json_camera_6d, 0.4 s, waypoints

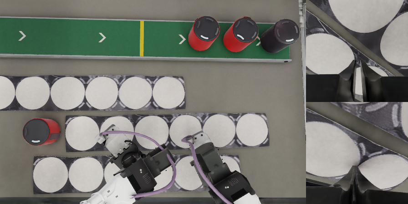R 173 224 850, -8 -4 100, 90 -44 6, 0. L -60 176 823, -26 -15 95, 74 -67 10, 9. Camera 878, 3 -10 -99
{"right": {"position": [0.173, 0.224, 0.850], "rotation": [-0.432, -0.899, -0.076, 0.898, -0.437, 0.055], "gripper": 0.000}, "left": {"position": [-0.060, 0.176, 0.823], "rotation": [-0.621, -0.731, -0.283, 0.740, -0.666, 0.096], "gripper": 0.009}}

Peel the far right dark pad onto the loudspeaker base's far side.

{"right": {"position": [0.169, 0.226, 0.857], "rotation": [-0.433, -0.898, -0.083, 0.896, -0.438, 0.067], "gripper": 0.000}, "left": {"position": [-0.060, 0.181, 0.831], "rotation": [-0.639, -0.711, -0.294, 0.720, -0.687, 0.094], "gripper": 0.008}}
